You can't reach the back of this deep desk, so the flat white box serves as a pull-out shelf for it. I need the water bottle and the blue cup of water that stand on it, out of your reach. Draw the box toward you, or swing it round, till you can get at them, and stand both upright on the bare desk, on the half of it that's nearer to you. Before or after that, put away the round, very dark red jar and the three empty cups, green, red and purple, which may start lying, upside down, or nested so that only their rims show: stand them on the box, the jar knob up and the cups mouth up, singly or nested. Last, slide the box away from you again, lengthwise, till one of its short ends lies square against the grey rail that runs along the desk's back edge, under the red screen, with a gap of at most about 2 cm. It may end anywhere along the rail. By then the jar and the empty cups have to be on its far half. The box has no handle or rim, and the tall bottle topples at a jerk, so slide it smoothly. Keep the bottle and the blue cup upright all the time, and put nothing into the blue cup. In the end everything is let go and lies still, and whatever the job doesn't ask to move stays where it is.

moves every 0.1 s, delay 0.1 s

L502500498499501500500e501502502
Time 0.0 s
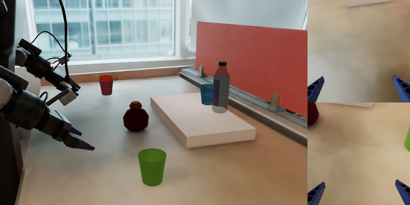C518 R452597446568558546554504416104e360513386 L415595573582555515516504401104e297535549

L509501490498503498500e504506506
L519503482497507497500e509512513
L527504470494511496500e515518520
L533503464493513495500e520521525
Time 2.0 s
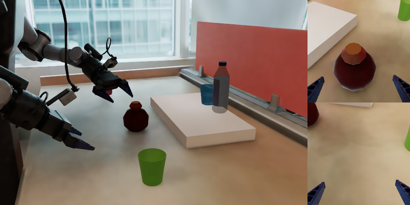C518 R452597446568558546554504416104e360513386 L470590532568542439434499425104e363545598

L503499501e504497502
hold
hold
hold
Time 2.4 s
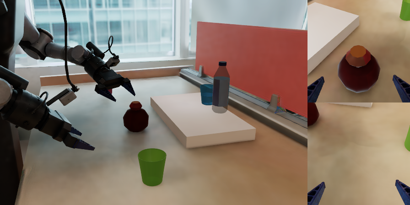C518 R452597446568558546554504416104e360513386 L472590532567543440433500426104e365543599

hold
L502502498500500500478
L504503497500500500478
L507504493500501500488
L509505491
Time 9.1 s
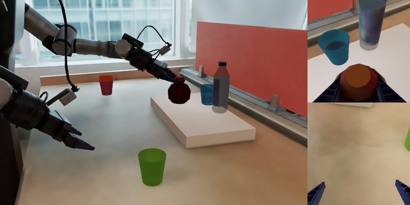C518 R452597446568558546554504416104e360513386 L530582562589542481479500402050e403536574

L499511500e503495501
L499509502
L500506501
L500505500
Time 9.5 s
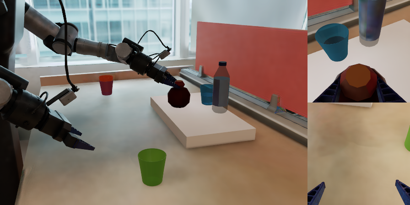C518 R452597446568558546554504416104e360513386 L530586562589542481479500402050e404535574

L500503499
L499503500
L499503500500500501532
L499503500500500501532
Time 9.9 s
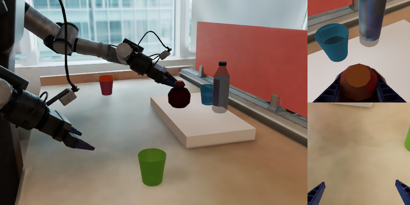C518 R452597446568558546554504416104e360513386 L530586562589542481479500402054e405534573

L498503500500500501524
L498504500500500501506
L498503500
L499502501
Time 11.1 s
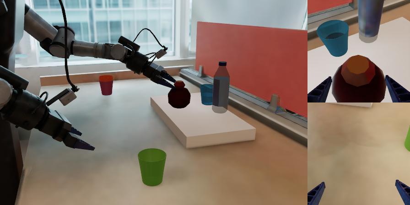C518 R452597446568558546554504416104e360513386 L525585563588543481479500402081e399539578

L489492502
L491490502
L493488502
L494487503500500499523
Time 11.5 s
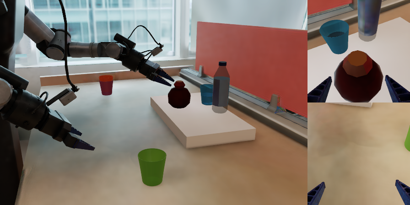C518 R452597446568558546554504416104e360513386 L521582563588543481479500402081e394542581

L494487503500500499523
L494487503500500500512
L494487502
L496489502
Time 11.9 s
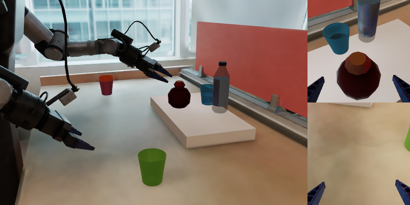C518 R452597446568558546554504416104e360513386 L518578564588543481479500402103e391543583

L497492502
L499495502
L500497502
hold
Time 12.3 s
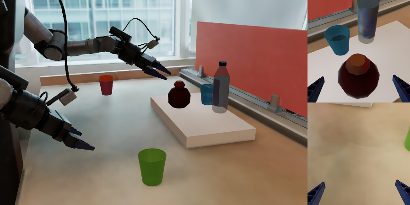C518 R452597446568558546554504416104e360513386 L517575564588543481478500402103e390543584

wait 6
L495516521492493505500e497501503
L481548565476477516500e491499511
L464571598465465523500e487497517
L464557582472471517500e488498514
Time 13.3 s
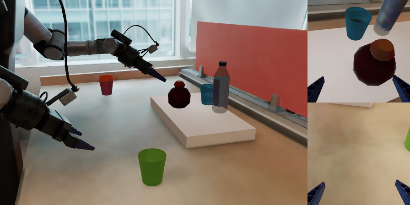C518 R452597446568558546554504416104e360513386 L512587581585552488502474403103e388542587

L482525536489487507500e495499506
L497504505498498501500
L501499498
hold
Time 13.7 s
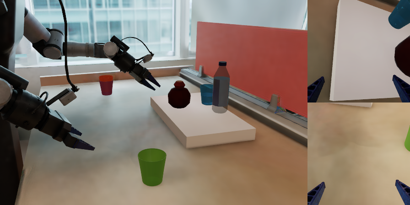C518 R452597446568558546554504416104e360513386 L505597596581559494523459412103e385542590

hold
hold
R510499498500501500500e505504499
R534497494499503500500e519513497
R563489491498506499500e537522496
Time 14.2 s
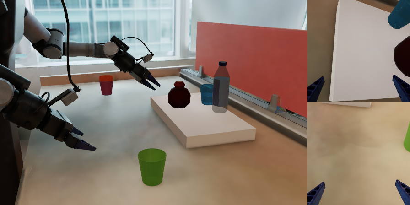C518 R453597445568558545553505415104e361513386 L505597596581559494523459411103e385542590

R580477492499507498500e548525497
R581466497501507498500e552522500
R568464501502506498500e546515502
R543472503502504499500e531508502
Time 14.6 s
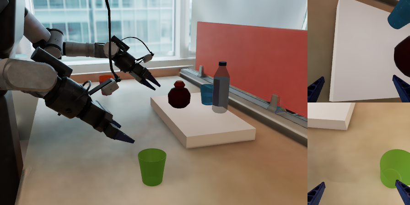C518 R485587442572558538543505410104e379523385 L505597596581559494522459411103e385542590

R517488501e513503501
R504497500
hold
hold
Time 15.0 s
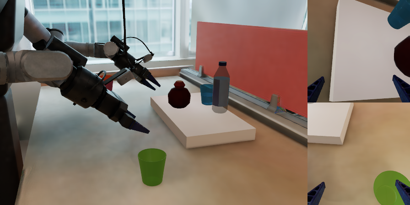C518 R493582443573557536541505409104e386525386 L505597596581559494522459411103e385542590

hold
R503501499e502502501
R512504497502502500500e506508504
R523509496503505500500e512516509
R533512498505507500500e520523515
R539516503507508502500e527526520
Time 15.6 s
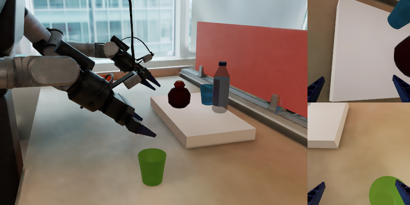C518 R499585442575556535536509407104e391529389 L505597596581559494522459411103e385542590

R544519510508507503500e534527526
R546520521509506503500e540526532
R546519533510505505500e544523537
R543517545510502506500e547517542
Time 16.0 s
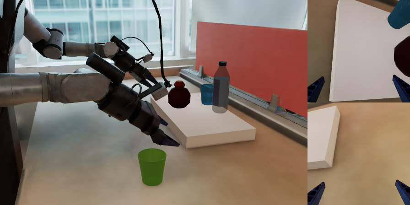C518 R515592446576555534527520406104e402539398 L505597596581559494522459411103e385542590

R539513553508500505500e547510544
R533510559507499506500e544504545
R527504561506497506500e541498545
R522500557505496504500e535494541
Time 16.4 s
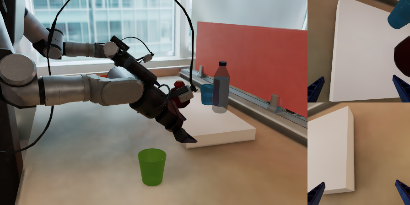C518 R532598471571557541524536410104e423543418 L505597596581559494522459411103e385542590

R516498549503496503500e527492534
R510497537501497503500e520492526
R505497523e511495516
R502499509e504498506
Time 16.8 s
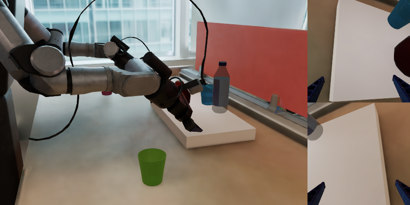C518 R538597489566559547526540412104e433541430 L505597596581559494522459411103e385542590

hold
hold
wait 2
R501502500 L501502500
R502504500 L502504500
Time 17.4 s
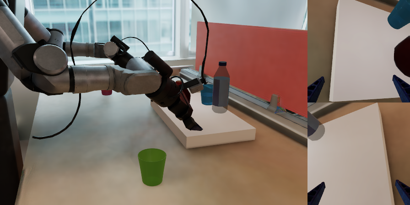C518 R539597490566559547526540412104e434541432 L505597596581559494522459411103e385542590

R503509501 L504509498
R504512503 L506512497
R504514502 L506514497
R504511502 L505512498
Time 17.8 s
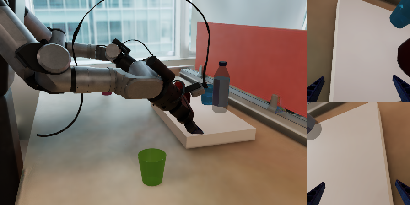C518 R540600490566559547526540412104e435540434 L507600596581558494522460411103e388541588

R504511502 L504512498
R504512502 L504512499
R503513502 L504514499
R503513502 L504514500
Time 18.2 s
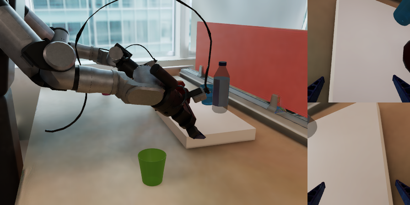C518 R542606491566559547526540412104e438539439 L509605595581558493522460411103e393540585

R503511503 L503511499
R502509504 L503510497
R500505507 L504506493
R498502510 L503503490
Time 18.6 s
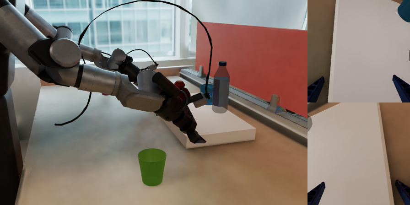C518 R542610493566559547526540412104e439537444 L510610595581559494522460411103e398537581

R497501510 L503500490
R497500510 L503500489
R497500509 L502501491
R497500510 L502501490
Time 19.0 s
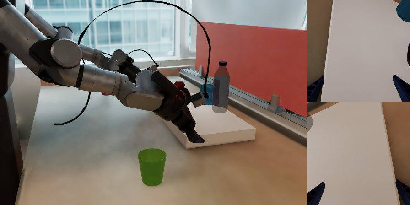C518 R542610495566560546525540412104e439538446 L511610593581559495523460411104e399538580

R497499511 L501500489
R496499511 L501500489
R496499511 L501500489
R495499511 L501500489
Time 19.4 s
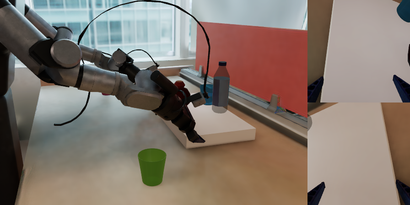C518 R542610495567560545525539411104e439538445 L511610593581559496524461411104e398538580

R493499510 L501500489
R492499510 L501500489
R490499510 L500500489498502501500
R488499510 L500500488498503501500
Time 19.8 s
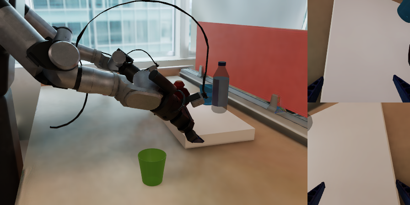C518 R541610495567559545525539411104e437540444 L511610593581559496524461411104e398538580

R486499510 L499500488498503501500
R485499509 L499500488498502500500
R483499509502498502500 L498500487498503500500
R482499509 L498500487498503501500
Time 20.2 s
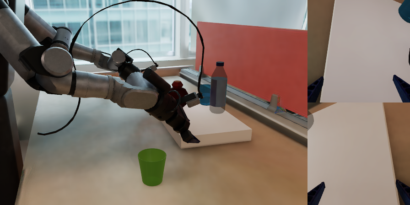C518 R537610494566560545525539411104e434543439 L510610593580559494523461411104e397539581

R481499508 L498500487498503501500
R482499508 L499500487498503500500
R482499508 L498500487498503500500
R482499508 L498499487498503501500
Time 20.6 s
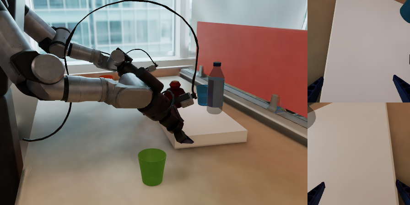C518 R531610493566560545525539411104e429546435 L509610593580560493522461411104e396539582

R481499509501499502500 L498499487498504501500
R481499508 L498499486498504501500
R481499509 L498499487498503501500
R481499509 L499499487498503500500
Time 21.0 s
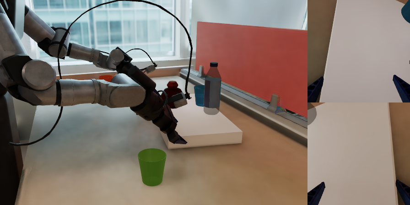C518 R526610492565562544524539411104e424549431 L507610593579561491520461410104e394540583

R481499509 L499500487498503500500
R481499509502498501500 L498499487498503500500
R481499509502498502500 L498499487498503501500
R481498509 L498499487497503501500
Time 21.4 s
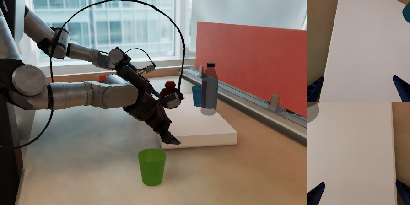C518 R520610492565562545524539411104e420551429 L506610593578561490518461410104e393540584

R481498509 L498499487498503501500
R481498509 L498499487498503500500
R481498509 L498499487498503500500
R481498510 L498499487497503501500
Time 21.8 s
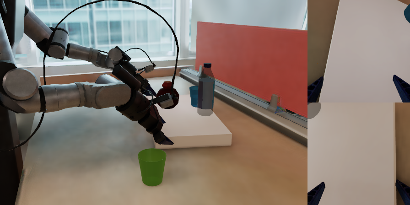C518 R514611491564563545524539411104e415553426 L504610593577562488517461409104e392540585

R481498510502499502500 L498499487498503501500
R481498510 L499500488498503501500
R482498510 L498500487498503500500
R481498510 L498499487497503500500
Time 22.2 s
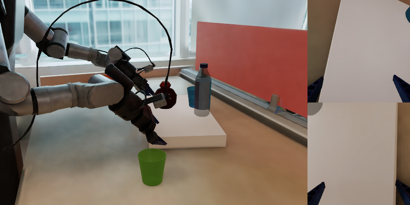C518 R508611491563563544524539411104e410554424 L503610593576563486516462409104e391540586

R481498510 L498499487498503501500
R481498511502498502500 L498500488498502501500
R481498511 L497500487498503501500
R481498510 L497500487498504501500
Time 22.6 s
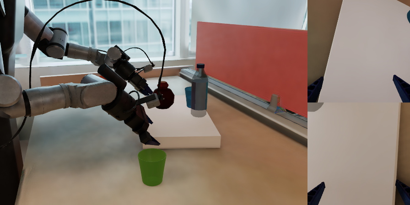C518 R502611490563564544524539411104e405555423 L502610593576564485515461409104e390541587

R480498510 L498500487498504501500
R480498511 L498500487497503501500
R481498511 L497500488497502501500
R480497512502499502500 L497500488497502501500
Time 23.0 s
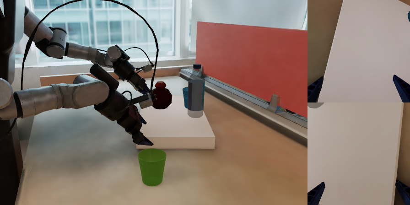C518 R496611490562564544524538411104e400556422 L500610593575564483513461409104e390540588

R480497512502499502500 L497500488498503501500
R481497511503498501500 L497500488498503501500
R481497511503498501500 L497500487498503501500
R481497511 L497500487498503500500
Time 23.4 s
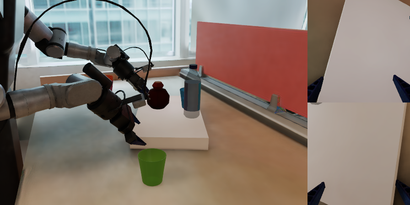C518 R491611490561565544523539411104e396556421 L499610593574565482512461409104e389540588

R481497511 L497500487498503500500
R481498512502499501500 L497500487497503501500
R481497512 L497500487497503501500
R481497512 L497500487497503501500
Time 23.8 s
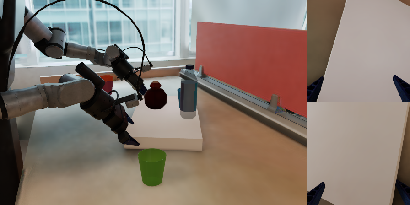C518 R484611491561566544523538410104e391557421 L498610593573565481510462408104e388541589

R481497512502499501500 L497500487498503501500
R481497512502499502500 L497500487498503501500
R480497512503499502500 L497500487498503501500
R481497512503499501500 L497500486497503501500
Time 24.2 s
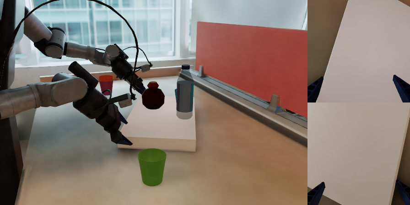C518 R478611491560567543522538410104e386557421 L496610593572566479509462408104e387541590

R481497512503498501500 L497501486497504501500
R481497512503498501500 L496501486498503501500
R481497512 L496501487497503502500
R481496512 L496501486498504502500
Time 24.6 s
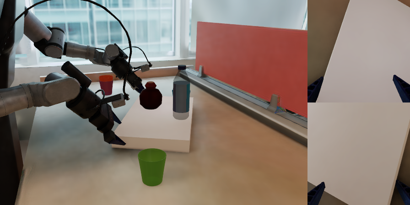C518 R473611492560567544522538410104e382557420 L495610592572566478508461408104e387540590

R481496513502499501500 L497501487497503502500
R482496513 L496501486498503501500
R482496513503499501500e493498498 L496501487498503501500
R482496513503499501500e493497497 L496501486498503501500
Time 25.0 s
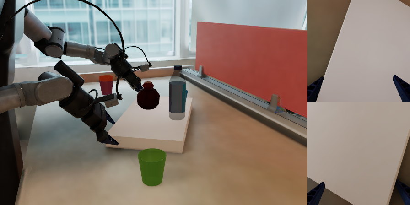C518 R467611492559568543522538410104e377556421 L494610592570567476506461408104e387540591

R482496513502498501500 L496501486497503502500
R482495513503499501500 L496501486497504502500
R482495513503499501500 L496501486497503501500
R482495513503499501500 L496501486498503501500
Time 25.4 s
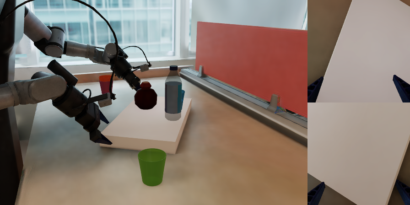C518 R460611493558569543521538410104e372555420 L493610592569568475504462408104e387540592

R482495513503499501500 L496501486498503502500
R483495513503499501500 L496501486498503502500
R483495513503499501500e494497498 L496501485498504501500
R483495513503499501500e494497497 L495501485497504501500
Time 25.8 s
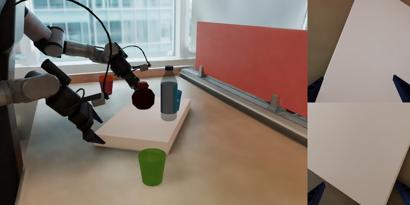C518 R454612495557570543521538410104e368554420 L492610592568569474503462408104e386540592

R483495513 L495501485497503502500
R483495514503499500500 L496501485497503502500
R485494514503499501500 L496502486498503501500
R486494514503499501500 L496502486497503501500
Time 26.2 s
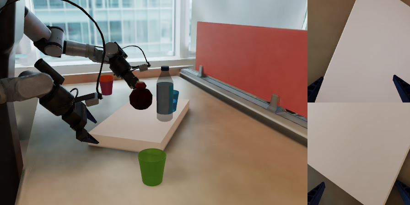C518 R449612496557571542521538410104e364553420 L491610591567569473502462408104e386540593

R488494513503499500500 L496501486497503501500
R489494513504499500500e499498496 L496501486497502502500
R492494512504499500500e503499495 L497502486497502502500
R494494512503498500500 L498502486498503501500
